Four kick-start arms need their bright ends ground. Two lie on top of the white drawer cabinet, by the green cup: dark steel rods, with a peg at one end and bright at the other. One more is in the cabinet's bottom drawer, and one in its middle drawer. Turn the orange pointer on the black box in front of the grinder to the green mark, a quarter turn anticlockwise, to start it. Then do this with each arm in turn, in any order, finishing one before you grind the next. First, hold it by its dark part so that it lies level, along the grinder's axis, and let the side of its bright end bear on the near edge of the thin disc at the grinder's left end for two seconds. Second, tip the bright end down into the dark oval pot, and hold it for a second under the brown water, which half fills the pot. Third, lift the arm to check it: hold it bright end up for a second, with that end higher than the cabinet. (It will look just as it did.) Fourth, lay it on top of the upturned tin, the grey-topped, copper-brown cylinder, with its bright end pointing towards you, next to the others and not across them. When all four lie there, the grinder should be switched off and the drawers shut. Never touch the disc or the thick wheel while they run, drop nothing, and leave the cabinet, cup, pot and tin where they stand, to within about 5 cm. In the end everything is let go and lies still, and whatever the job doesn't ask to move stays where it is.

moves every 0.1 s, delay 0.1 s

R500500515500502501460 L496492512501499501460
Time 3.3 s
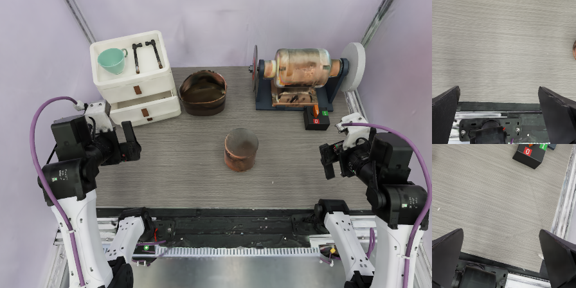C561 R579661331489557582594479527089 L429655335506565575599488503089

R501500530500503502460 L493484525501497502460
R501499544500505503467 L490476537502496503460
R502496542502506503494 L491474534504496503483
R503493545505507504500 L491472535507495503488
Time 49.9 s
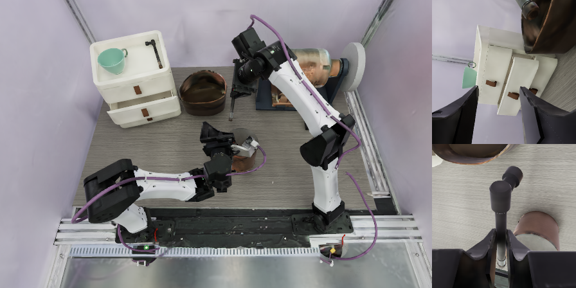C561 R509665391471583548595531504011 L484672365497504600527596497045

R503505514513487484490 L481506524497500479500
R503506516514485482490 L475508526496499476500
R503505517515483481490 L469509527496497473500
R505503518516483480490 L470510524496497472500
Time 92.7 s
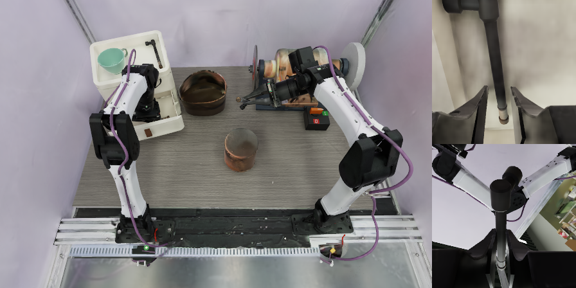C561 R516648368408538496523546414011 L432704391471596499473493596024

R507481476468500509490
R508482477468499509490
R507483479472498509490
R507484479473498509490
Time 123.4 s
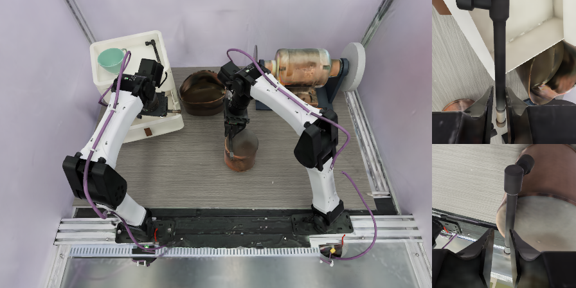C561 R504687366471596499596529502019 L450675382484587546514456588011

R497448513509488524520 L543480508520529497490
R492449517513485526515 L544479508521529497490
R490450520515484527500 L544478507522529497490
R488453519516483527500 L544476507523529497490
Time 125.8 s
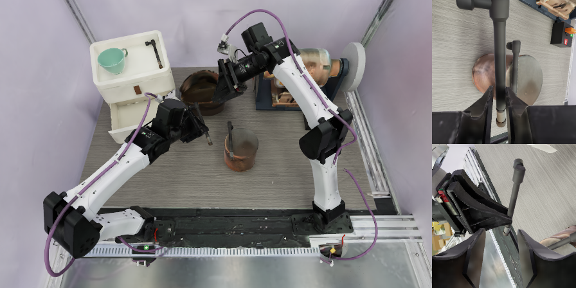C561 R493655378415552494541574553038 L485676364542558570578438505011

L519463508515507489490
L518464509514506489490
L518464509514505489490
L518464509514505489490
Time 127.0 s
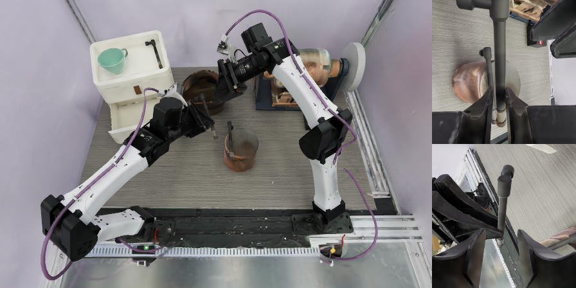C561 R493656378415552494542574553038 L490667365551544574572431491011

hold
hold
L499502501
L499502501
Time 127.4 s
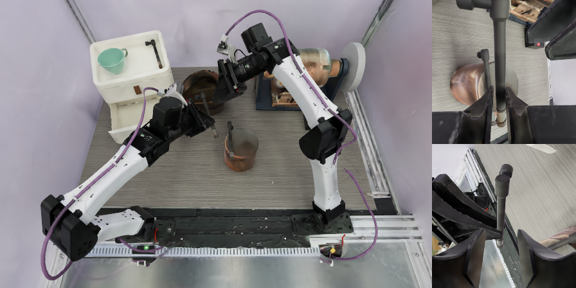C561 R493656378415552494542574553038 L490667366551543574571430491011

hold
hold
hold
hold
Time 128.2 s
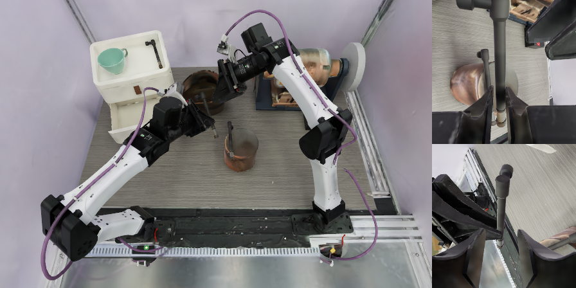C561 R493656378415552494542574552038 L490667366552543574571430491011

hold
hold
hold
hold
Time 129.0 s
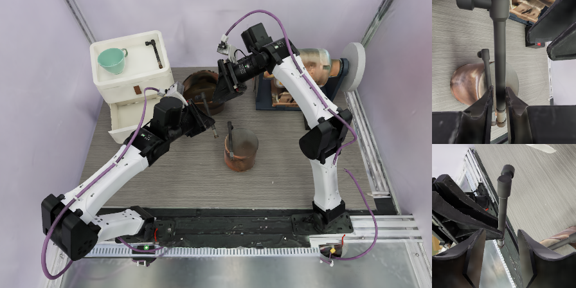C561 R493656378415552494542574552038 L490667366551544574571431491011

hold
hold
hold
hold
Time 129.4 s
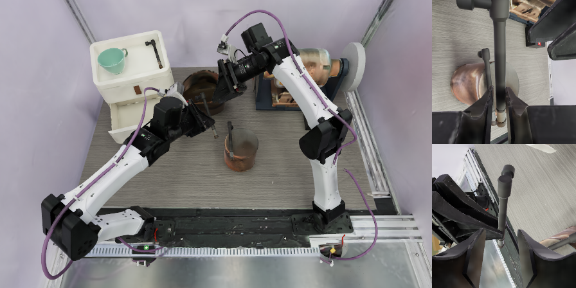C561 R493656378415552494542574552038 L490667366551544574572431491011

hold
hold
hold
hold
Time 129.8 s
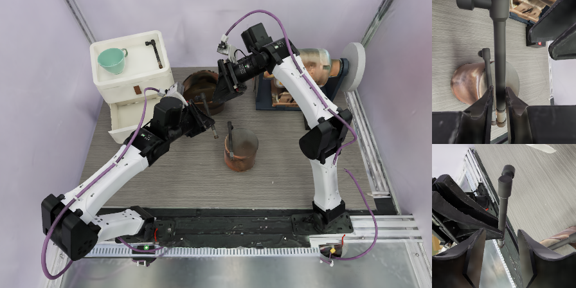C561 R493656378415552494542574552038 L490668366551544574572431491011

hold
hold
R496503497500501501500
R492506494499502503500
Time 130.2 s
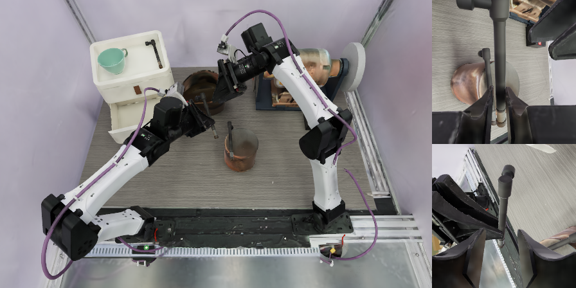C561 R493656378415552494542575552038 L490668366551544574572431491011

R490509492499503503500
R487506493501502504500
R486500497503501504500
R485501498503500504500
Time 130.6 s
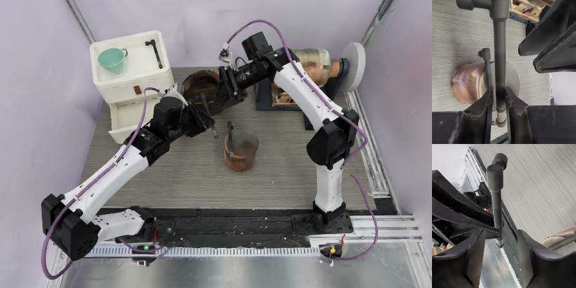C561 R493660374415552494543577547038 L490668366551544574572431491011

R486502500502500503500
R489503499
R488502499
R488502499
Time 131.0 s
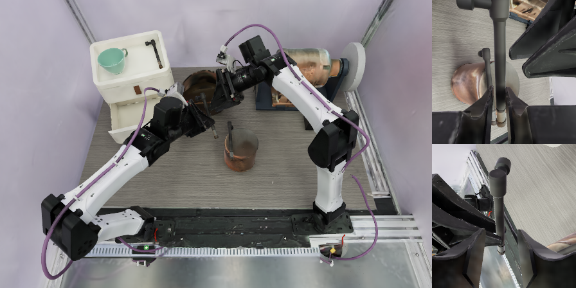C561 R491661374414550495542577547038 L490668366551544574572431491011

R489501499
R488502499
R488502499
R489503499
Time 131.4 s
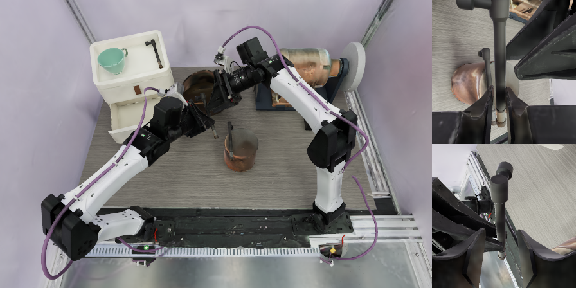C561 R489662374414550495542577548038 L490667366551544574572431491011

R491502499
R493502500
R495501500
R495501500
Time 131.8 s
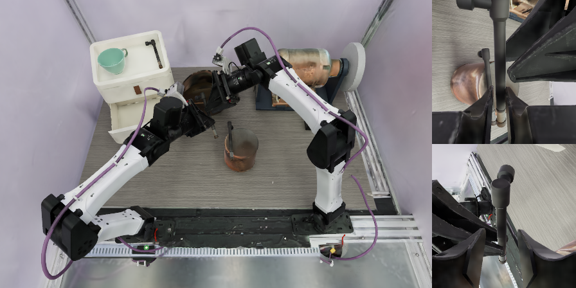C561 R488662374413550495542577548038 L490667366551544574572431491011

R495501500
R495501500
R497501500
R498502501
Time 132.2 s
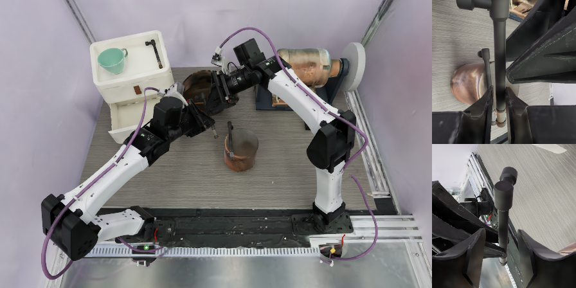C561 R487662373413549495541577549038 L490667366551544574572431491011

R499502501
R500502501
R500502501
R500502500
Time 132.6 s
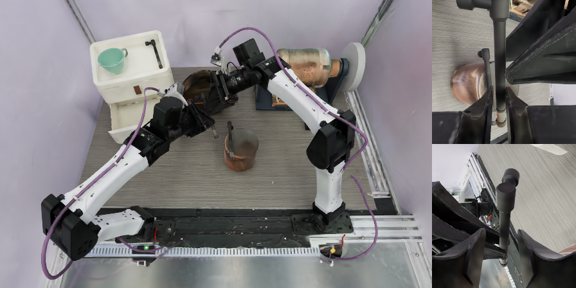C561 R486662374413549495541577549038 L490667366551544574572431491011

R500502500
R500502500
R500502500
R500502500
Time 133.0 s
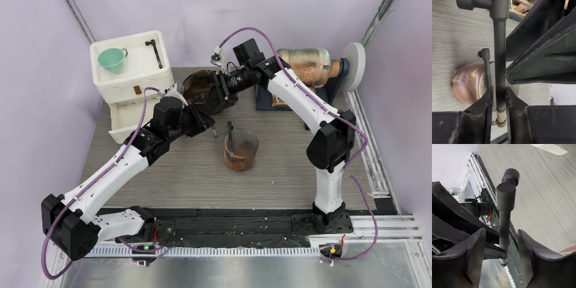C561 R486662374413549495541577549038 L490667366551544574572431491011

R500502500
R500502500
R500502500
R500502500
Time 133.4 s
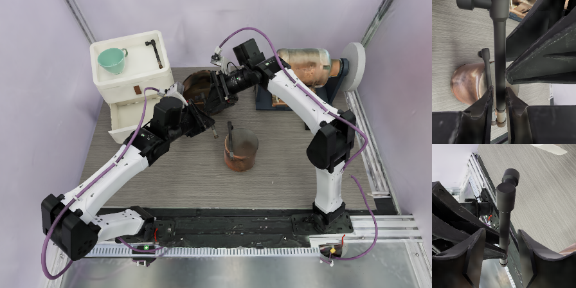C561 R486662374413549495541577549038 L490667366551544574572431491011

R500502500
hold
hold
hold
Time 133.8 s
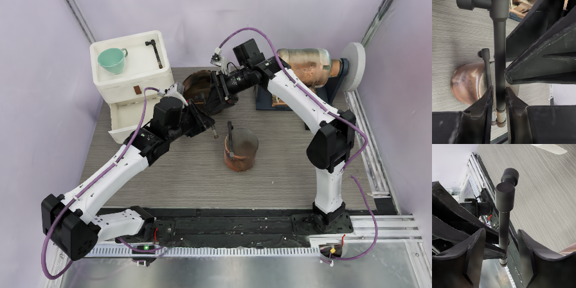C561 R487662374413549495541577549038 L490667366551544574572431491011

R499503501
R498505502
R498504502
R498503502
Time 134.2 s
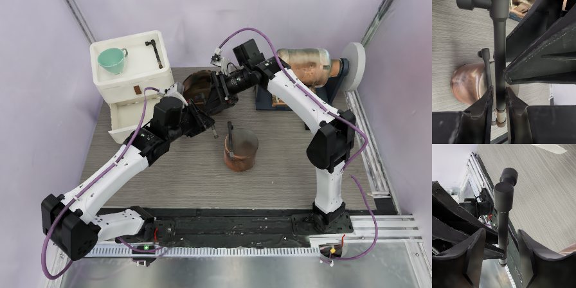C561 R487663374413549495541577549038 L490667366551544574572431491011

R498503502
R498503501
R498503501500500500462
R498503501500500500462
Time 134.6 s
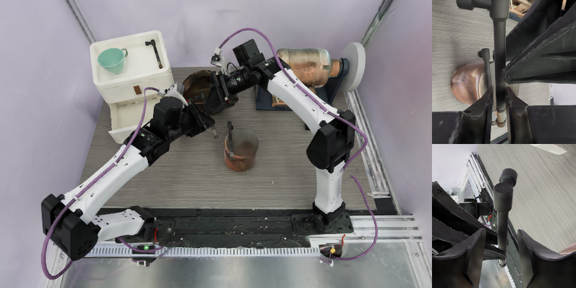C561 R486663374413549495541577549026 L490667366551544574572431491011

R498502501500500500475
R498501501499500500491
R499501501500500500490
R499501501500500500490
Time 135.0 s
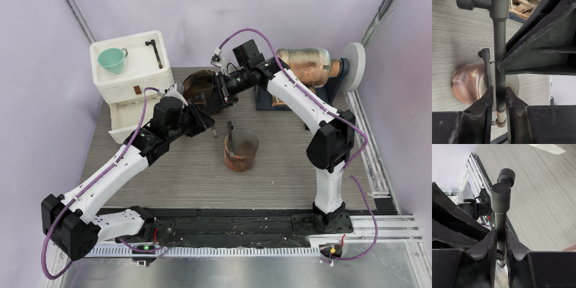C561 R486663374413550496542577549011 L490667366551544574572431491011

hold
hold
hold
hold
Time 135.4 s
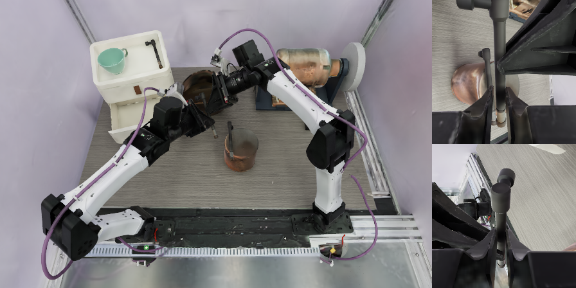C561 R486663374413550495541577548011 L490667366551544574572431492011

hold
hold
hold
hold
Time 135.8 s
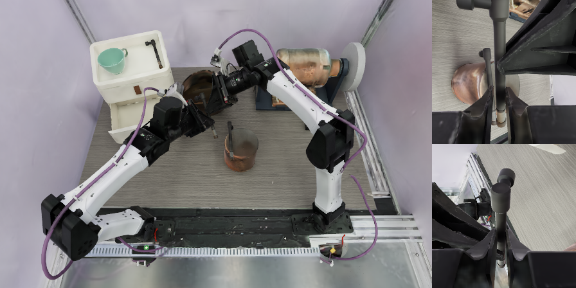C561 R486663374413550495541577548011 L490668366551544574572431492011

hold
hold
hold
hold
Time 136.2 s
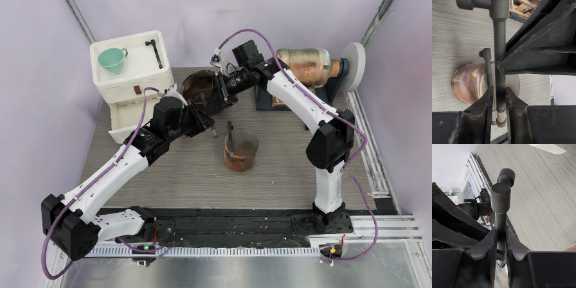C561 R486663374413550495541577548011 L490668366551544574572431492011

hold
hold
hold
hold
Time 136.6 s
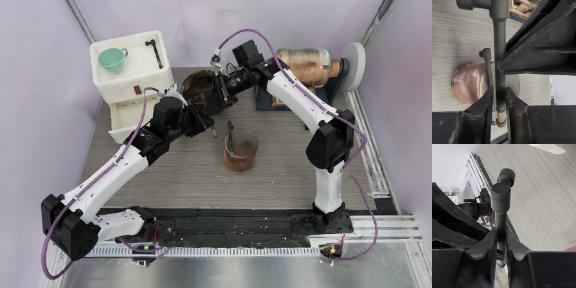C561 R486663374413550495541577548011 L490668366551544574572431492011

hold
hold
hold
hold
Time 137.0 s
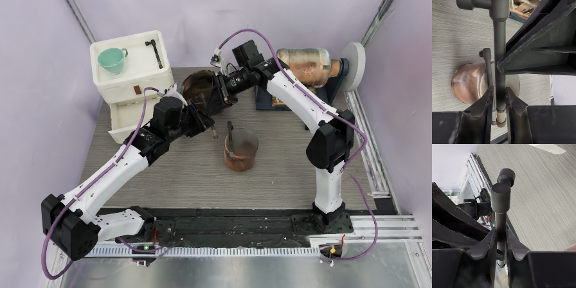C561 R486663374413550495541577548011 L490668366551544574572431492011

hold
hold
hold
hold
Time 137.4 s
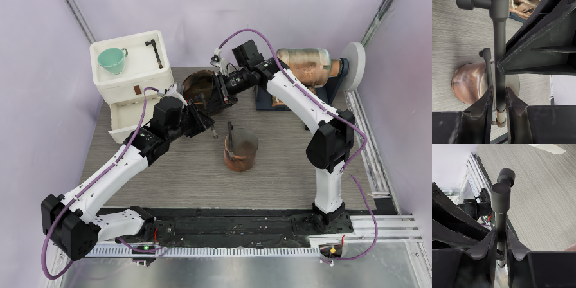C561 R486663374413550495541577548011 L490668366551544574572431492011

hold
hold
hold
hold
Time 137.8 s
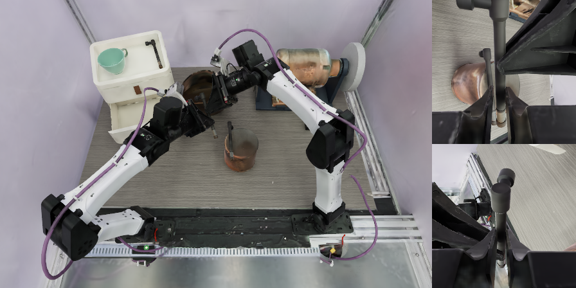C561 R486663374413550495541577548011 L490667366551544574572431492011

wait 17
L500500500500500500521
L500499500500500500521
L500500500500500500520
R500495497 L498506496497500502500
R499494496 L498507496497500502500
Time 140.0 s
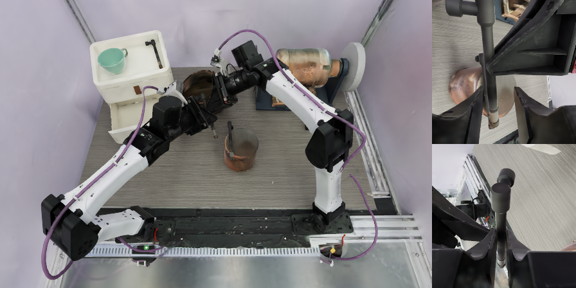C561 R486665375414551497544576548011 L490666367552541575571430489032

R499494497 L498507496497500502500
R499494497 L498507496497500502500
R499494497 L499507496497500502500
R499494497 L498507496497500502500
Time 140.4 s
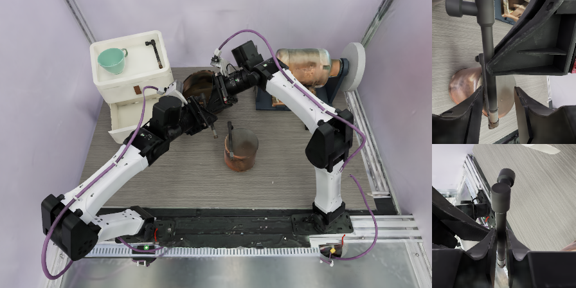C561 R486665375414551497544576548011 L490666367552541575571430489032

R506500502501498501490 L490502486496500502500
R513505508503498499490 L481498476495500503500
R519506518507499497490 L472491469496499504500
R523504526510500495490 L465493467496498506500
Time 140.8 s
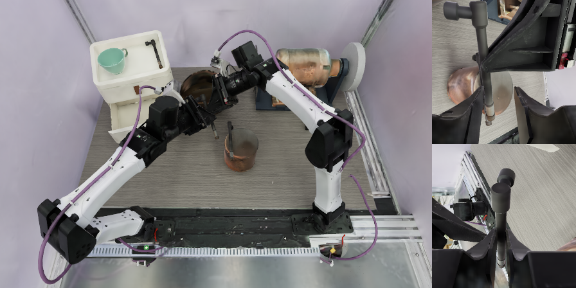C561 R487667374416553495544575550011 L488658363553536577568428486032

R528494539517502493490 L467513475493497510505
R530484546522503492490 L470532485490495514505
R524483535519502494490 L478543493488496516500
R522485530519502492490 L478545496488496517500
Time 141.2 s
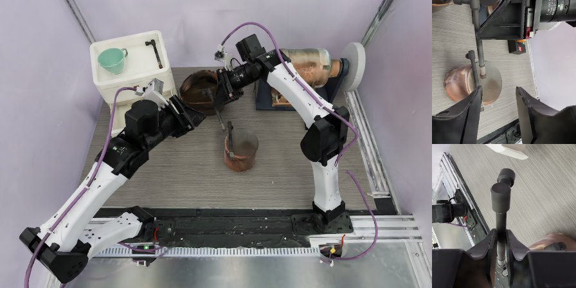C561 R493666386419559505550562560011 L482651357552533579568428484037

R523491528519501490490 L475540498490494517500
R521495528521501487490 L471540502491492518500
R521497527523500485490 L469540505493491519500
R520499521523499483490 L466542507493490521500
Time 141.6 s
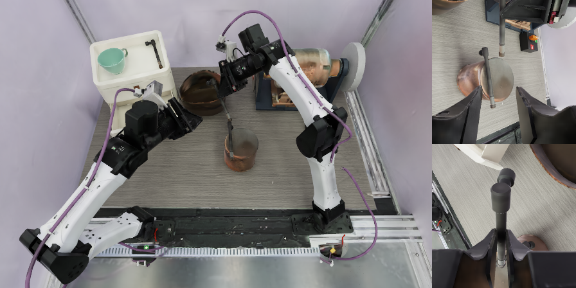C561 R497665392426566515555546570011 L478654358547537580573433488037

R518499517524498482490 L465544508493490522500
R517498515524496482490 L458550510492488526500
R514496512524495482490 L452555512491486529500
R511492509519496487490 L459554508490488526500
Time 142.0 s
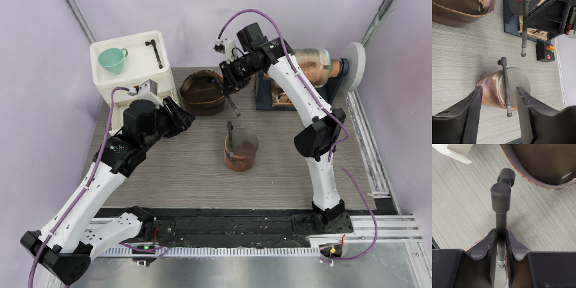C561 R501668395437574524557523579011 L470656362535539585581442493037

R512488512520497487490 L456558507488487528500
R514485514521497486490 L452562505487487531500
R512483513519498489490 L457560502486489527500
R512482515520498488490 L453563500485488529500
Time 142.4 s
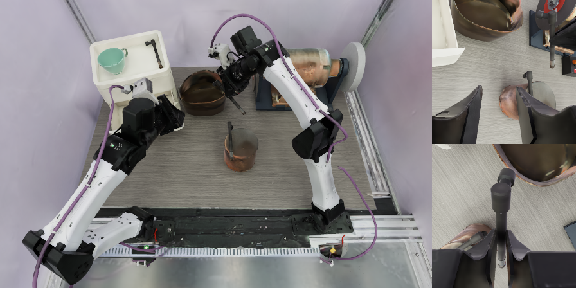C561 R503670396446579530554505584011 L461659367519541589590456501037

R512483517522497486490 L450563498484487530500
R511483516519498489490 L457559496484489527500
R511484519520498487490 L454559495483489527500
R511485521521498485490 L452558493483489528500
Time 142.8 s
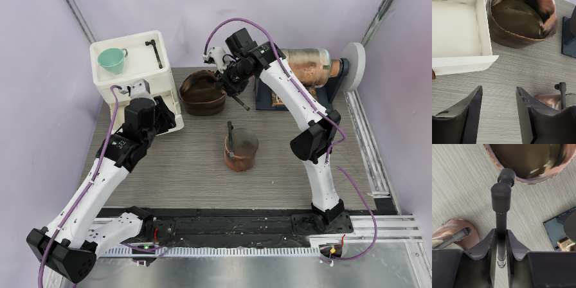C561 R504671398454581536549489587011 L453664369505544590595469510037

R512486524523497482490 L449564493483489527500
R510486522520498486490 L459560491483491523500
R510487524520498485490 L463560492485493520500
R511487526521499484490 L467562493487495516500
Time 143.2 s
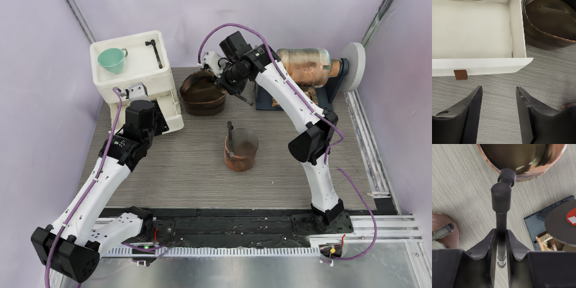C561 R506671399463583542540473588011 L444671370492548587597484518037

R512487529523498481490 L465571493488495514500
R509487526520499485490 L471563491488496512500
R508488525519500485490 L476559489489498509500
R509490525519501485490 L479557489490499507500
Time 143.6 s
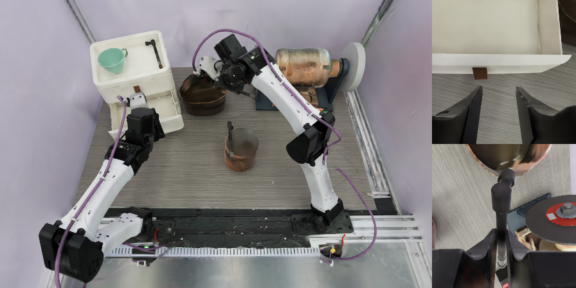C561 R507670402471582550530458586011 L437683370484550585597492523037

R509490525518501485490 L479561487489499507500
R509497526518502483490 L483554485488499506500
R510503528517502481490 L490540486489500505500
R510515529516503480490 L493531488490500505500
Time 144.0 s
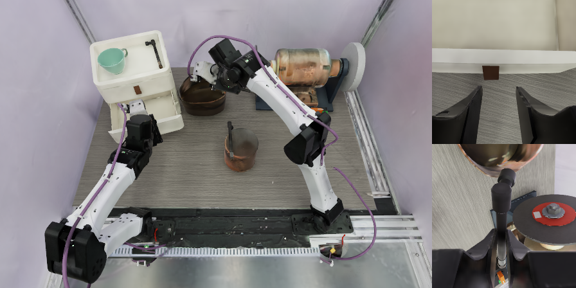C561 R507672405480580556520447583011 L434690371482550585597493524037

R511522529514504480490 L492532486489500505500
R511521527512505482490 L492534485488500505500
R510515525512506485490 L492535484488500505500
R510507523512506488490 L492533485488500505500
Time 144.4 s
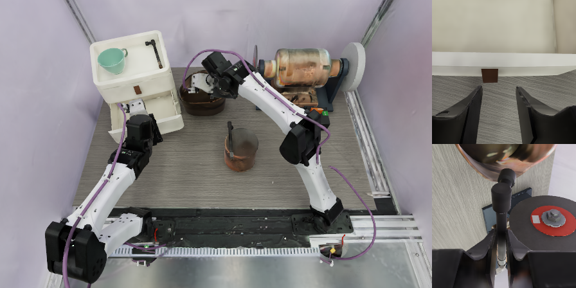C561 R507683409491581557509443582011 L433692370482551584597494524037

R510501519512506490490 L494525488490500504500
R511498517511506491490 L496515492493500503500
R511498516510506492490 L498507494496500501500
R512499515509505492490 L499504496
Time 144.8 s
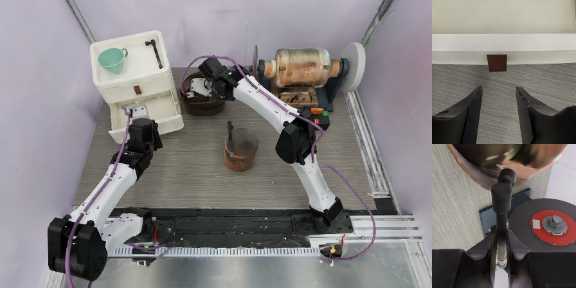C561 R506687411495580559507441581011 L432697367481556580597499524037

R512498514509505492490 L499502498
R512497514509505492490
R512497514510506492490
R512496513509506492490
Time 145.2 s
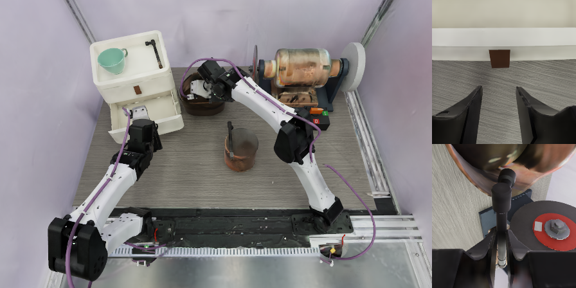C561 R506690412497581559505441581011 L431698367480558579597500524037

R512493512509506493490
R512490511509505494490
R512487510510505495490
R512484510510505495490
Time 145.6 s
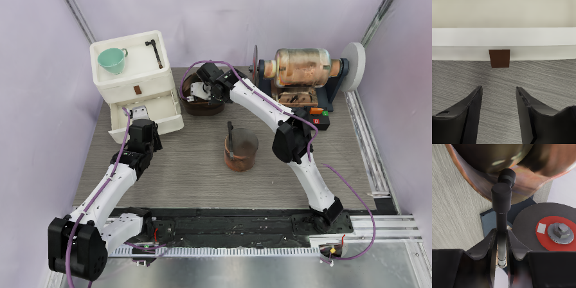C561 R506692412498581559504442581011 L431698367480558579597500524037

R512484510510505495490
R512482509509505495490
R511483508508505496490
R510485506507504497490
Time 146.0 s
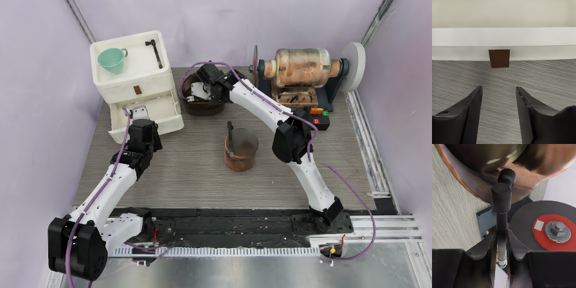C561 R507691414502579562504438578011 L431698367481558579597500524037

R507487504505503498490
R505490502504502499490
R504492500
R502493499
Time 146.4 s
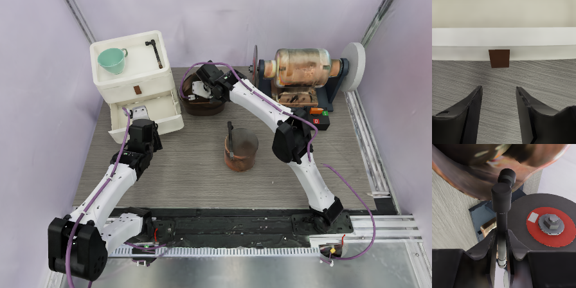C561 R509690415505576565504435576011 L431698367481558579597500524037

R501494498
R501494498
R501494498
R500495499
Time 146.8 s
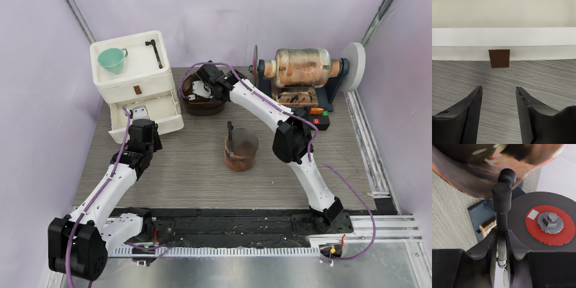C561 R509689415505575565505434575011 L431698367481558579597500524037

R499498500
hold
R499502500
R499502500
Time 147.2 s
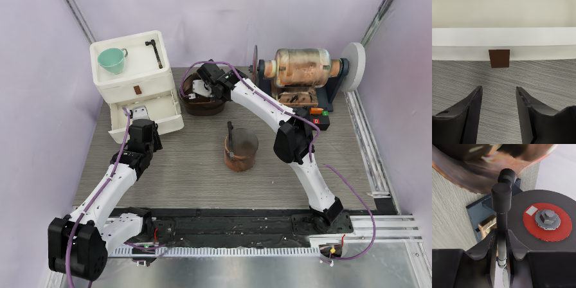C561 R509688415505575566505434575011 L431698367481558579597500524037

R499502500
R499502500
R499502500
hold
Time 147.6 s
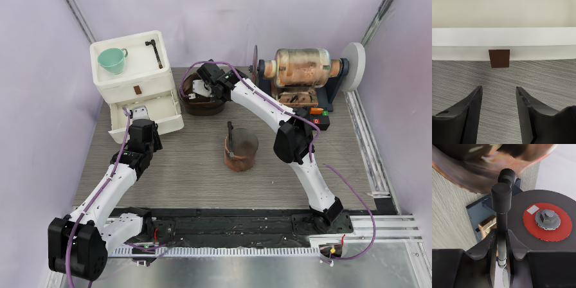C561 R509688415505575566505434575011 L431698367481558579597500524037

hold
hold
hold
hold
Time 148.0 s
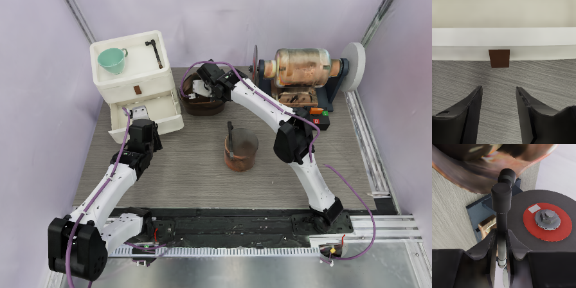C561 R509688415505575566505434575011 L431698367481558579597500524037

hold
hold
hold
hold
